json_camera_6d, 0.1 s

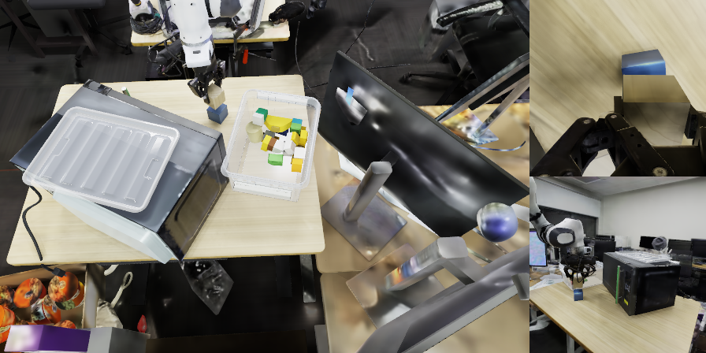R -168 -264 1101, 9 57 81, 62 -67 40, 52. Camera 948, -1 -48 -88
{"arm": {"position": [-0.168, -0.264, 1.101], "rotation": [-0.776, -0.471, 0.420, 0.624, -0.669, 0.403], "gripper": 0.052}}

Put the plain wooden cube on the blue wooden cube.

{"arm": {"position": [-0.167, -0.263, 1.103], "rotation": [-0.777, -0.473, 0.416, 0.623, -0.674, 0.397], "gripper": 0.012}}
